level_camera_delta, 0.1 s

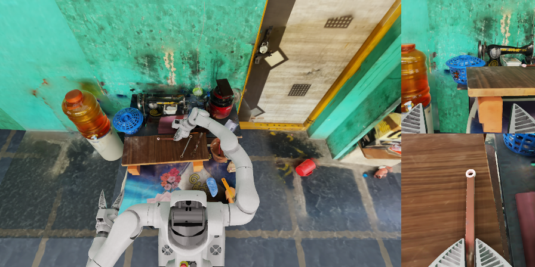R -144 1352 756, -47 88 -1, 0 1 100, 11. L -489 1310 363, -4 21 98, 100 0 4, 108. Camera 1507, 2 86 51, 100 -3 0

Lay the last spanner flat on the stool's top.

R499501499500500500489 L500500500500500500502
